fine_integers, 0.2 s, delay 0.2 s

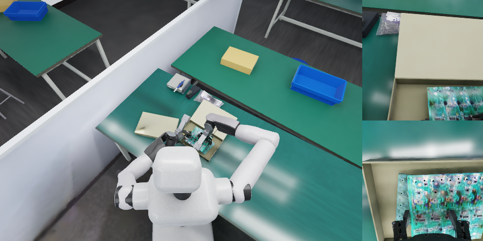R 417 -177 51, 5 5 -100, 65 76 7, 70. L 495 -85 40, 52 -52 -68, -63 -77 10, 0. Camera -154 14 1256, 53 -3 -85, -5 -100 0
41653,-17747,5068,10764,29208,959,7040,49487,-8499,3993,24556,-8233,10166,0

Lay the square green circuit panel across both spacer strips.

41795,-16936,5496,10735,29153,1176,7040,49203,-8512,4716,24375,-8204,10215,0
